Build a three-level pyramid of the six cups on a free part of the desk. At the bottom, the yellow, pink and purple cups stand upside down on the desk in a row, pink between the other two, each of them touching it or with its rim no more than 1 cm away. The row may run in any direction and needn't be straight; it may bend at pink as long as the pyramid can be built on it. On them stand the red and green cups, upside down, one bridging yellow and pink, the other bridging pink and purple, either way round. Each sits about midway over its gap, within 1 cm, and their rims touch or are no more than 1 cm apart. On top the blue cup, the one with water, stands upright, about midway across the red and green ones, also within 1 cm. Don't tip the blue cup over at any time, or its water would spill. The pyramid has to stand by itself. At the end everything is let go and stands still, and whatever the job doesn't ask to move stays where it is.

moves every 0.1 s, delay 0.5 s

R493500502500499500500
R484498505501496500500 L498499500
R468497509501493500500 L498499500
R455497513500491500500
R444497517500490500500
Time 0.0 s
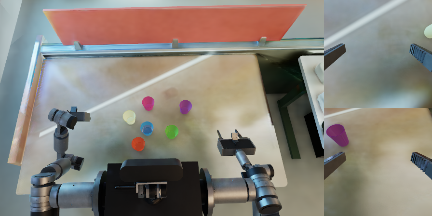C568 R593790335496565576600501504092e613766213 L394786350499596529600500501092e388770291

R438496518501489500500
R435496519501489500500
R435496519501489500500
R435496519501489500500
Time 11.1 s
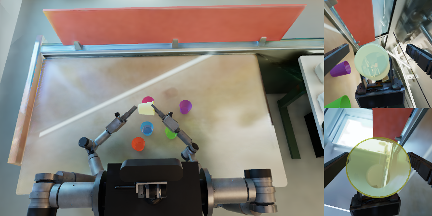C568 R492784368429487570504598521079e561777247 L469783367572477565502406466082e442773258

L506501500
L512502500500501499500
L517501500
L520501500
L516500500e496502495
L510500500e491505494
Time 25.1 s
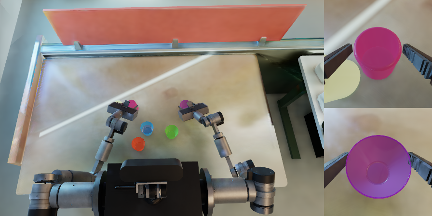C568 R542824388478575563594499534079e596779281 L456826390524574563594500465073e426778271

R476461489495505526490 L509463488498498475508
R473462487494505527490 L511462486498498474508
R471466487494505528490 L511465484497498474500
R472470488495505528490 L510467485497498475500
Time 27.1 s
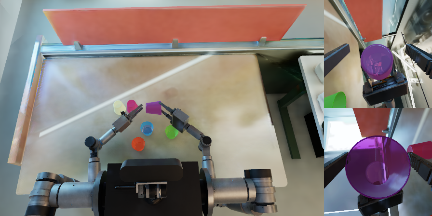C568 R501784369423506564502600492079e568779249 L478783367573488568504402479080e431778246

L506501499
L513502498501501500500
L519502498
L522502499
L517501499
L510500499e498501499
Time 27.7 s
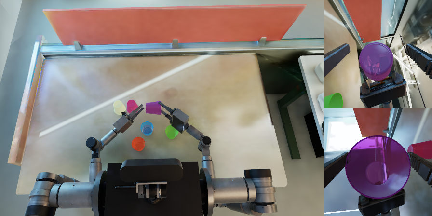C568 R501784369423506564502600492079e567779249 L479783367572487568502402479080e433778246

L504500500500500500473e494502499
L501501500500501500473
L500500500500500500482
L500500500500500500490
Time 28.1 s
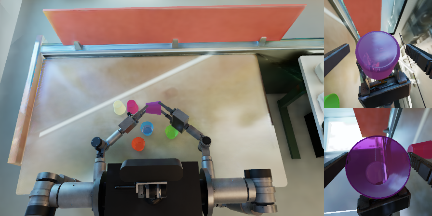C568 R501784369423506564502600492079e567779249 L486784367572486567501402478080e436777246

L500500500500500500491
L500500500500500500491
R501500500500500500514 L499500499
R502500500500500500514 L498500500
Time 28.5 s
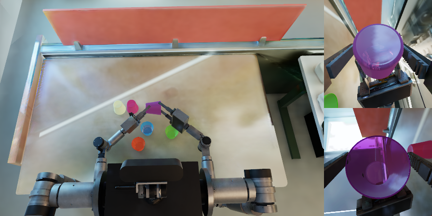C568 R501784369423506564502600492079e567779249 L488784367573486567501402479063e435777246

R508500499500500500509 L492500501
R513500499 L486500500500500501490
R509501495504496494500 L486500503501501508490
R502501490507493489500 L489501506502502514490
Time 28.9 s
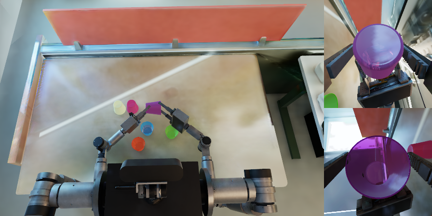C568 R501784369423506564502600492081e568779249 L488784367573486567501402479063e435777246

R493501484510491484500 L493501510504503520490
R485501480512488480500 L496501512504504524490
R480502478512487479500 L497501514504504526490
R479502477512488479500 L497503515505503526490
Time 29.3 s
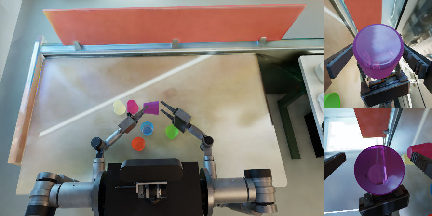C568 R505784368423507563503600494092e570780249 L484785367573488567504402479063e433778246

R479505476513488480500 L497506516505503526490
R479508477513487480500 L498510516504504526490
R479511477513487479500 L498514516504504526490
R479513477513488479500 L497517516504504526490
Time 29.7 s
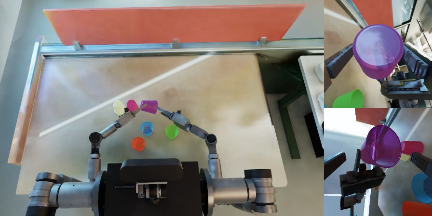C568 R501784361417517553527596512092e577782251 L481785371577509563532408475063e429779251

R479517477512488479500 L497522516504503526490
R479520477512488480500 L497525516505503525490
R479522477513488480500 L498529516505504525490
R479525477513487479500 L497532516504504526490
